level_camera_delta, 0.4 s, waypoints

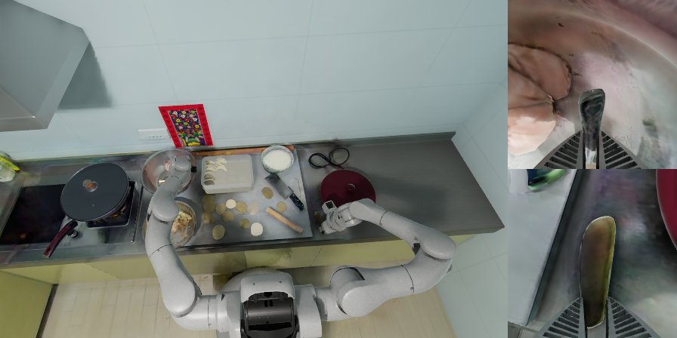R 328 1302 494, -7 98 19, 94 0 34, 21. L -470 1265 776, -37 88 29, 17 37 -91, 12. Camera 1330, -2 83 55, 100 2 0

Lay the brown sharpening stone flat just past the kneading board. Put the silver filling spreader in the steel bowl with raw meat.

R500502500500500500479 L501504501500500500488
